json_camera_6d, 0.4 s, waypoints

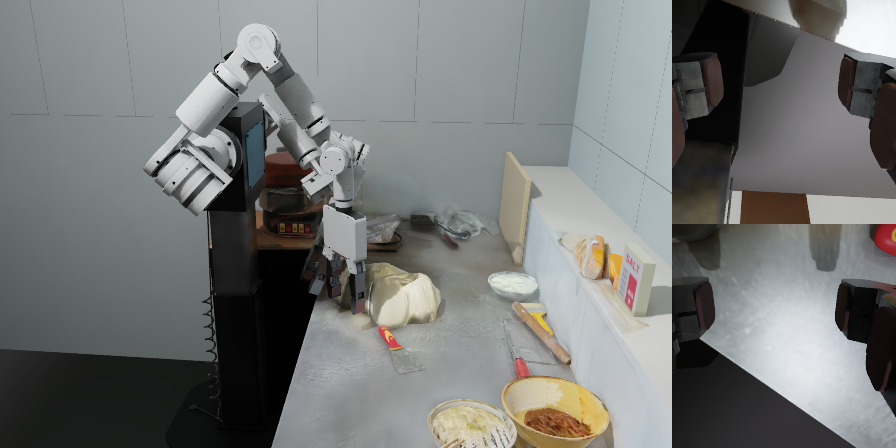R 29 224 1718, 3 93 35, 53 29 -80, 101. L -83 192 1907, -38 91 15, 24 25 -94, 101. Camera 871, 0 -94 -34
{"right": {"position": [0.029, 0.224, 1.718], "rotation": [0.849, -0.208, 0.485, 0.527, 0.288, -0.800], "gripper": 0.101}, "left": {"position": [-0.083, 0.192, 1.907], "rotation": [0.893, 0.323, 0.315, 0.239, 0.252, -0.938], "gripper": 0.101}}

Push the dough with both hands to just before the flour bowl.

{"right": {"position": [0.013, 0.257, 1.748], "rotation": [0.880, -0.165, 0.445, 0.474, 0.309, -0.824], "gripper": 0.101}, "left": {"position": [-0.083, 0.193, 1.909], "rotation": [0.894, 0.321, 0.312, 0.239, 0.246, -0.939], "gripper": 0.101}}
